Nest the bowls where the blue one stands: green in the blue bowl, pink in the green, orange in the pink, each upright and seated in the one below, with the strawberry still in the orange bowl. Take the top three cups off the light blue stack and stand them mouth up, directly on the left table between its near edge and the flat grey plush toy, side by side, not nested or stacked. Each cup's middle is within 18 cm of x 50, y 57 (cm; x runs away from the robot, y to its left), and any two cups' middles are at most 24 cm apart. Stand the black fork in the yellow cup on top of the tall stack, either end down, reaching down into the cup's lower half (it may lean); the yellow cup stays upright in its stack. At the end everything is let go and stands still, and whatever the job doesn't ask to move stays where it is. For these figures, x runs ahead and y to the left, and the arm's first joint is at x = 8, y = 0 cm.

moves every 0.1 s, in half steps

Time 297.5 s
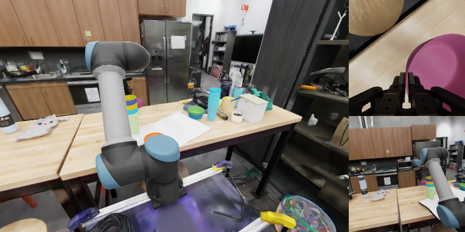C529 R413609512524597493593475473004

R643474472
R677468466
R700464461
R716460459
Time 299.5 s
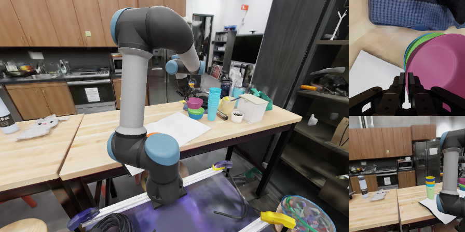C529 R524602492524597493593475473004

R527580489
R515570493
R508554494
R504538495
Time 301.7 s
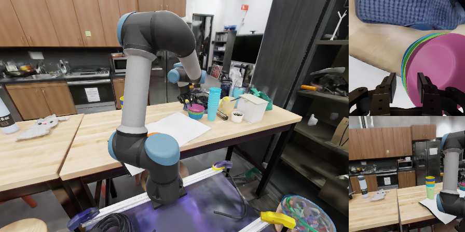C529 R527613490524597493593475473028

R465450474500514500500
R447436458500522500500
R421428425502538499500
R400426398502550499500
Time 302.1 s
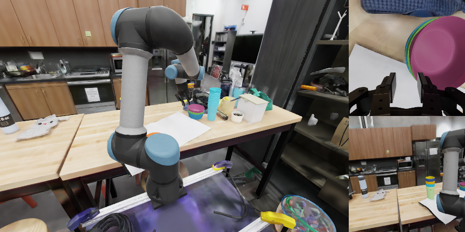C529 R521606486523597490590475465028

R379442364500566500500
R366460338500578500500
R357482320500586500500
R354496309500590500500
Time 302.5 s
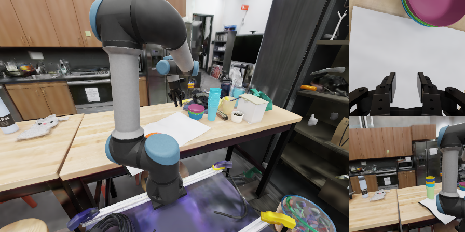C529 R506601468519597484576475440028

R355508304500590500500
R356514303500590500500
R362526306500586500500
R367536312500584500500
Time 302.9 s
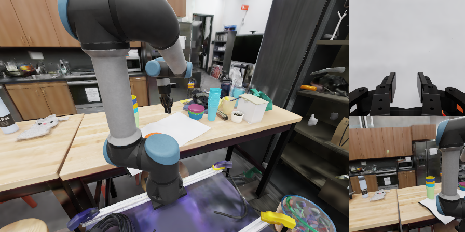C529 R489603445512597478548475416028

R383542333500574500500
R397544352500564500500
R421542382500550500500
R439538408500538500500
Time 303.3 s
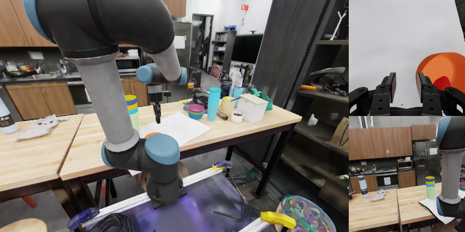C529 R477608427506597476523475406028

R461528439500526500500
R476518463500516500500
R487510480500508500500
R493504491
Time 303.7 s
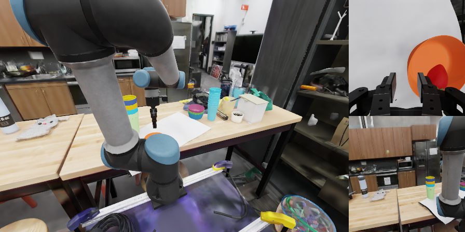C529 R473611421504597475515474405028

R495500496
R496498498
hold
hold
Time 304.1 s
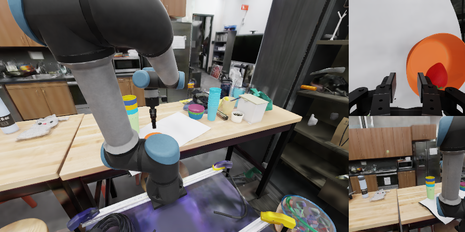C529 R473611420504597475515475404028

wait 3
R502510499
R502520496
R504534492
R503546488
R503554485
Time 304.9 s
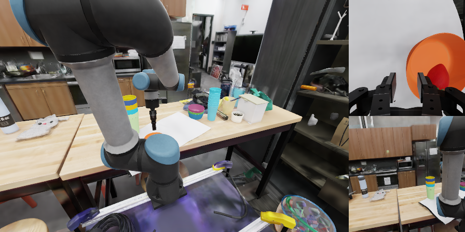C529 R473614419504597475515475404028

R503558485
R503552485
R503542488
R504528492500500500472
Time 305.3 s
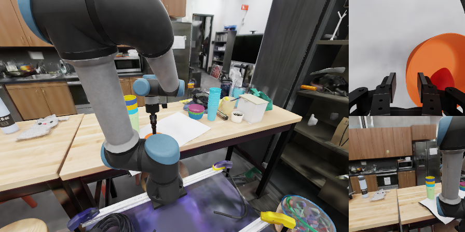C529 R473620418504597475515475404028

R504518495500500500472
R503510498500500500472
R503506498
R502504499498500501478
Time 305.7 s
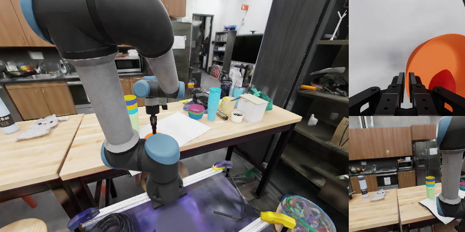C529 R473621418504597476515475404006

R502502499498502501493
R502486499
R502468499
R500452500
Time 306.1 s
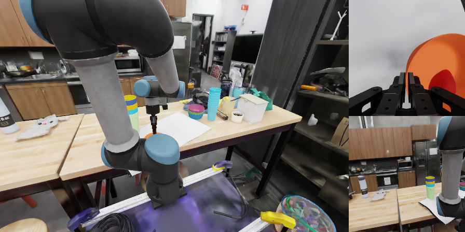C529 R473620417503597475515475404004

R500440503
R500432503
R500430503
R500444503
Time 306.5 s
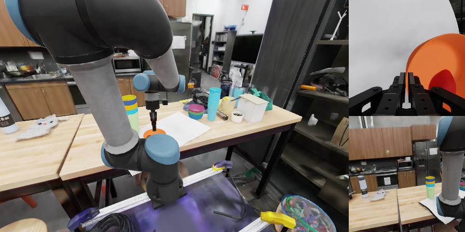C529 R473613417503597474515474405004

R500460503
R500474503
R500484503
R500490503
